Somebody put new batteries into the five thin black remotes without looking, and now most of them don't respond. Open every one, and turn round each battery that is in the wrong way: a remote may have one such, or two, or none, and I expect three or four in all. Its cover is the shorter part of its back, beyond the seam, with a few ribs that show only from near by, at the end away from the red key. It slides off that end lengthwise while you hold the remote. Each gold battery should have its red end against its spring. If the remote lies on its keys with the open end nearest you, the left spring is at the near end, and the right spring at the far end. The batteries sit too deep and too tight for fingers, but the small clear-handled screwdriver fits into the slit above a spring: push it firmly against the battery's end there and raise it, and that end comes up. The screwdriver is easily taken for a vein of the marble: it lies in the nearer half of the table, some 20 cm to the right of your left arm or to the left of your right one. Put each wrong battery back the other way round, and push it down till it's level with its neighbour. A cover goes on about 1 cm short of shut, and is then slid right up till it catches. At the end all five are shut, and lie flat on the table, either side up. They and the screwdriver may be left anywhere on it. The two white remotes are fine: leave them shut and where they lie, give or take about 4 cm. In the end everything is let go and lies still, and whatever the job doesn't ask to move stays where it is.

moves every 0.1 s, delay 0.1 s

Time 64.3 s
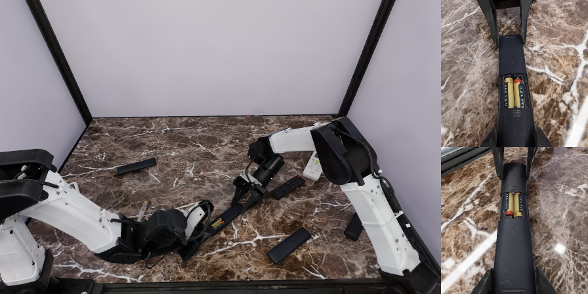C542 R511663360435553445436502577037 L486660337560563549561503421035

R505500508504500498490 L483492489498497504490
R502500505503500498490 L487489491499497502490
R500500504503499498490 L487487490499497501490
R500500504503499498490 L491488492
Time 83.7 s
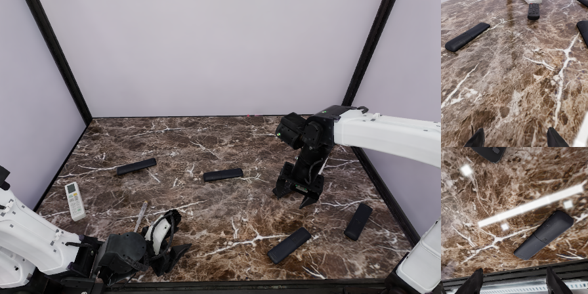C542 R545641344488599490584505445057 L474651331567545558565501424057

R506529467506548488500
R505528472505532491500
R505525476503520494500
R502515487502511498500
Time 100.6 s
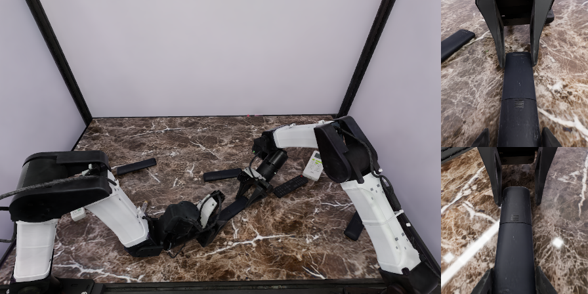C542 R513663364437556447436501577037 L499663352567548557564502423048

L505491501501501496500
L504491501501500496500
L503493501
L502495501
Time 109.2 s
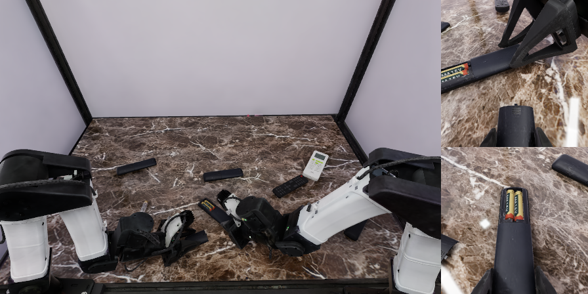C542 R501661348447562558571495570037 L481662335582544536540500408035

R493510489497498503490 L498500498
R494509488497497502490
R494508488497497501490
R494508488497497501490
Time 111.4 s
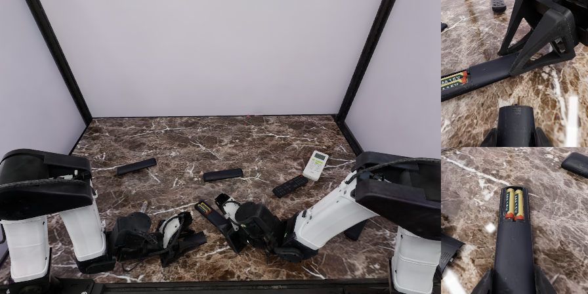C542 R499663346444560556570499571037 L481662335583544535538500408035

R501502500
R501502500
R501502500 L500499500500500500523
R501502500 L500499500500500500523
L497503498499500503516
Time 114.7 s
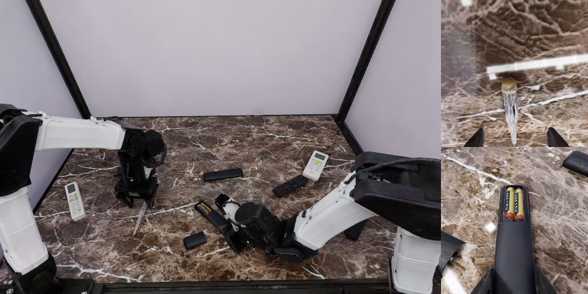C542 R499663346444561556570499571037 L440656357499598482600499490057

L496496491495499502500
L496498492496500502500
L498499495
L499499498
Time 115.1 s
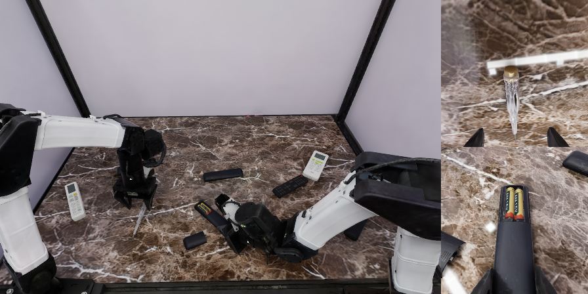C542 R499663346444561556570499571037 L439655354498597478600500491057

hold
hold
L501501501
L501501501
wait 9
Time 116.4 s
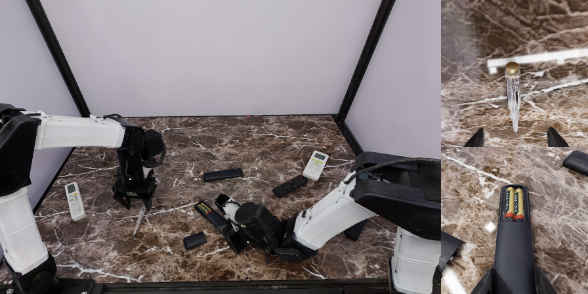C542 R499663346444561556570499571037 L438655354498597477600500491057

hold
hold
hold
L499503500500499500476
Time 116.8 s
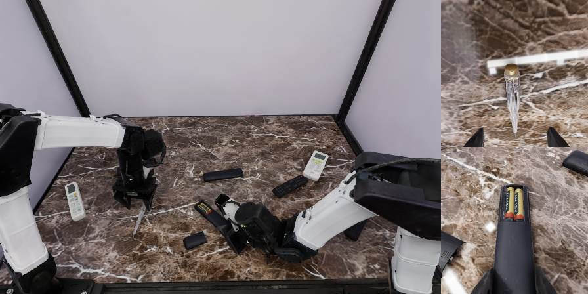C542 R499663346444561556570499571037 L439655355498597478600500491057

L499506499500499500476
L499508499500499500485
L498510497
L496512496
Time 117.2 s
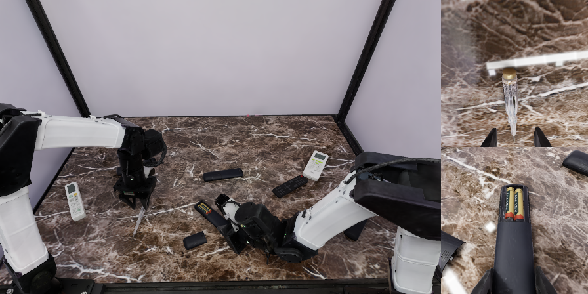C542 R499663346444561556570499571037 L439656355499598479600499491034

L496512496
L496512496
L496512496
L496511496
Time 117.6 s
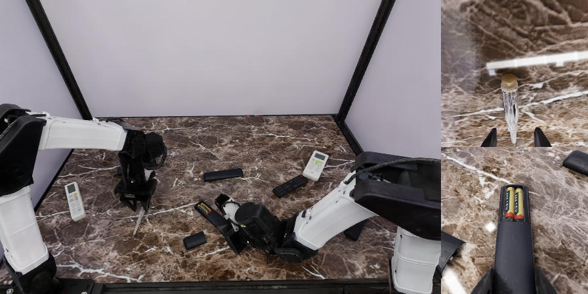C542 R499663346444561556570499571037 L439659355499598479600499491034

L496512496499498501500
L496512497
L496510496
L496509497
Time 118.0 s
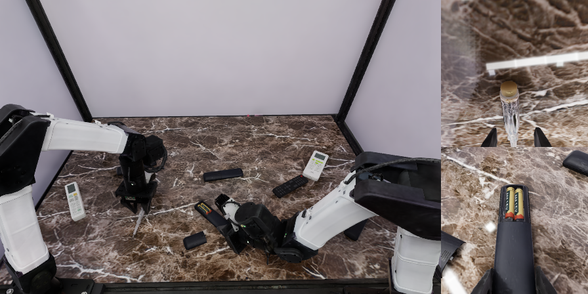C542 R499663346444561556570499571037 L439661355499598479600500491034

L496508497
L496508497
L495508496
L495508496
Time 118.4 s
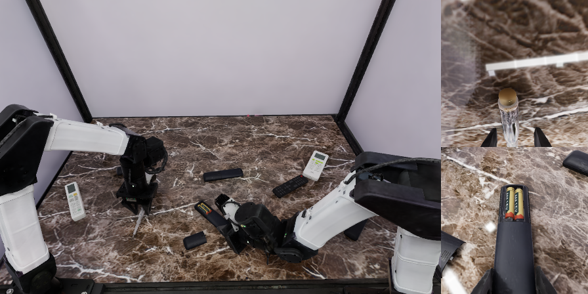C542 R499663346444561556570499571037 L439663355499598479600499491034

L495508496
L495508496
L495508496
L495508496
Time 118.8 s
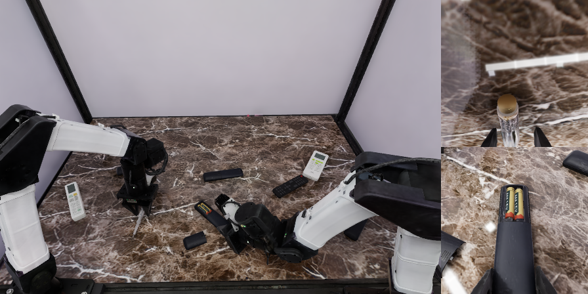C542 R499663346444561556570499571037 L439664355499598479600499491034

L495508496
L500500500500500500500
hold
L500499500
L500498500
L500497500
L500497501
L498497501499500500466
L495496501498501500466
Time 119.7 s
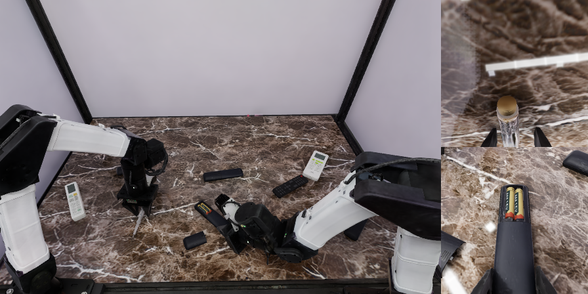C542 R499663346444561556570499571037 L439664355499598479600499491017

L496496502498501500483
L495496501498501501488
L496497500499501501488
L497497499499501501488
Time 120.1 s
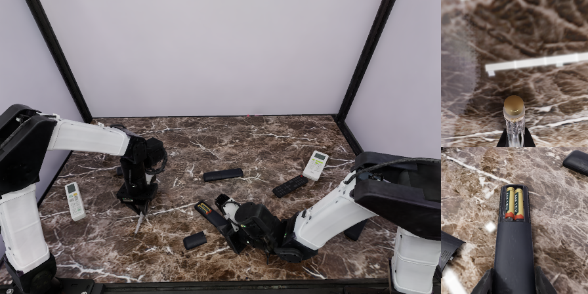C542 R499663346444561556570499571037 L439664356499598479600499491013

L497497499
L497497499
L497497499
L497498500
L498498500
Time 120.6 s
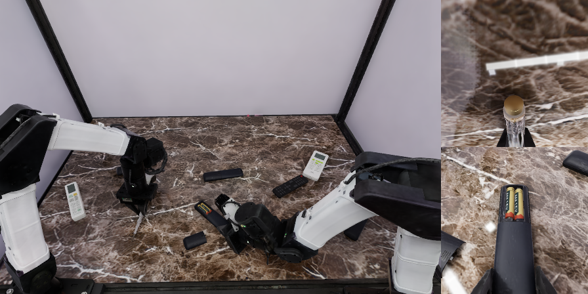C542 R499663346444561556570499571037 L438664355498597478600499490013

L499498501
hold
hold
hold
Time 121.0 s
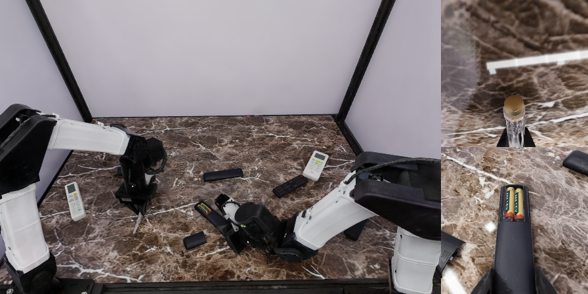C542 R499663346444561556570499571037 L438663355498597477600500490013

hold
L499491498499500501490
L497482496
L507470506506503499490
L517462515515507496490
L535450524530513490490
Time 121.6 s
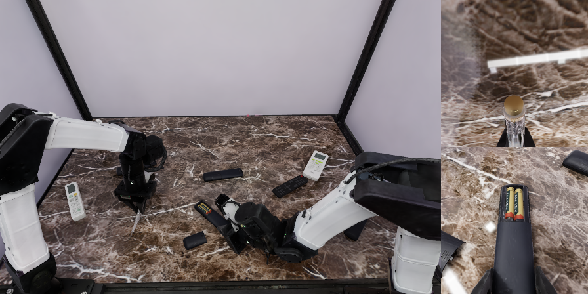C542 R499663346444561556570499571037 L439658357498598480599500490013

L548442526541519485490
L557436521550523480490
L560435519556524477490
L555440511556522475490
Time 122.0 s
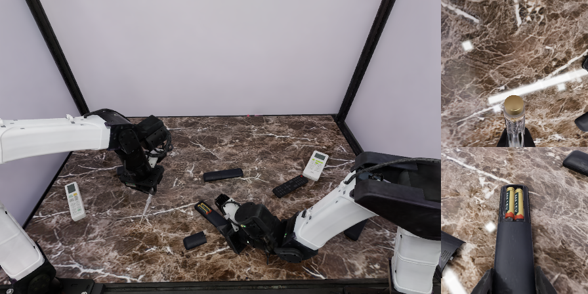C542 R499663346444561556570499571037 L453639360515597520594493466012

L554442508557520472490
L548447507553516469490
L544449505550513467490
L539453506545510467490
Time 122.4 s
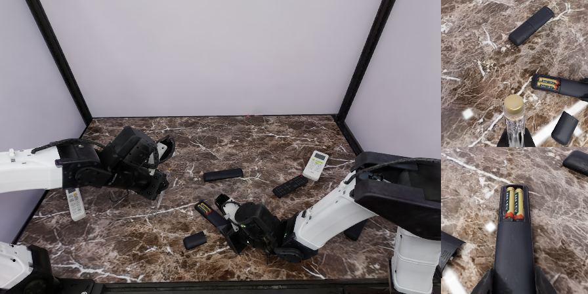C542 R499663346444561556570499571037 L463628356543573553582493443012

L536455506541508467490
L533457507536505467490
L531457507532504466490
L531465508527503470490
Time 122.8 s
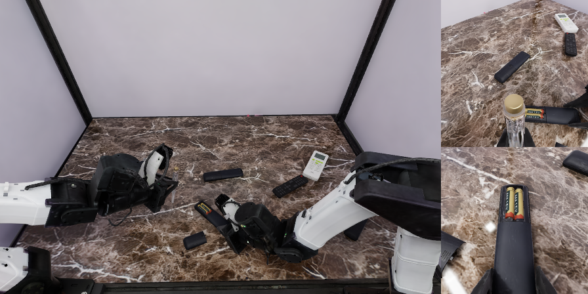C542 R499663346444561556570499571037 L470625356561543567575495434012

L530477508522503475490
L530487508516502481490
L530491509512501484490
L533494507510500486490
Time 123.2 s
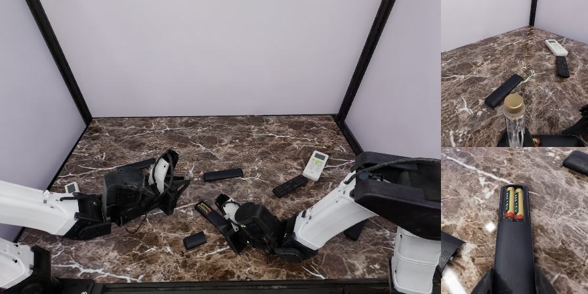C542 R499663346444561556570499571037 L478629359566529569573496432012

L537496506508500487490
L533495501507501489490
L526492498506501489490
L514485497505501489490
